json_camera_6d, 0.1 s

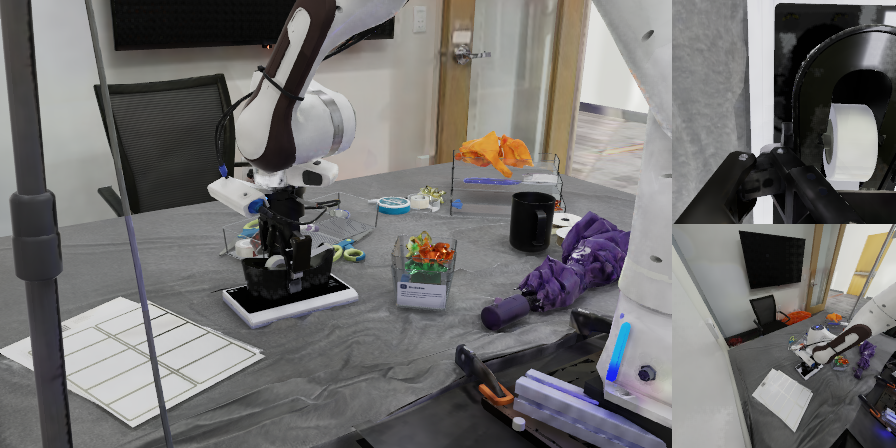R -83 93 1129, 2 95 32, -51 -27 82, 58. Camera 502, 0 -94 -33
{"arm": {"position": [-0.083, 0.093, 1.129], "rotation": [-0.861, 0.176, -0.476, -0.508, -0.270, 0.818], "gripper": 0.058}}

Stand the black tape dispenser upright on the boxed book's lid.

{"arm": {"position": [-0.083, 0.093, 1.129], "rotation": [-0.861, 0.176, -0.476, -0.508, -0.270, 0.818], "gripper": 0.084}}
